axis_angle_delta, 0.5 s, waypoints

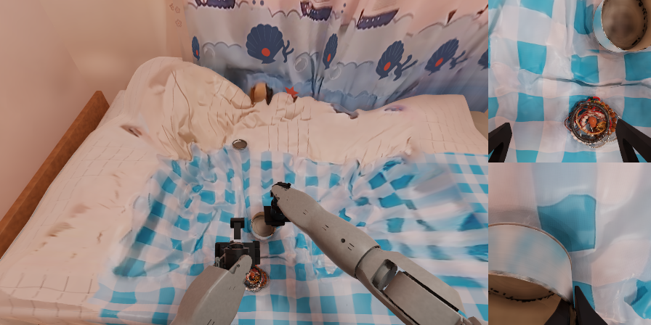R 572 -65 76, -3 0 -100, 0 -100 0, 4. L 433 81 177, 42 0 -91, 1 -100 0, 89. Base. Camera 158 61 971, 63 0 -77, 0 -100 0

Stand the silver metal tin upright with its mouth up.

right position: -1.9 -0.2 -2.2; rotation: -0.27 0.95 -0.13 9.1; gripper: 0.0
left position: 0.0 0.0 0.0; rotation: -0.70 0.71 0.02 0.1
base: 0.0 0.0 0.0
